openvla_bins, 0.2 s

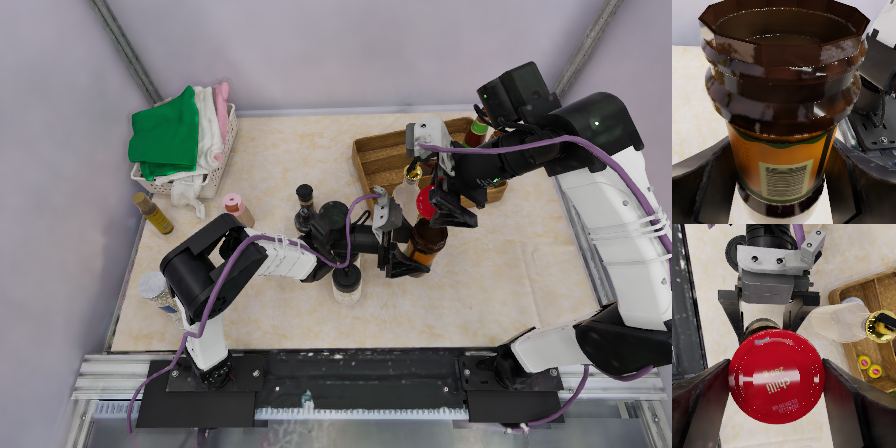R 160 -36 610, -63 27 73, 11 -90 43, 66. L 176 59 749, 99 8 -14, -14 80 -58, 61. Camera 860, -4 -49 -87

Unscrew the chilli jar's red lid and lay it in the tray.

130 93 123 124 134 172 144 127 123 120 132 135 126 137
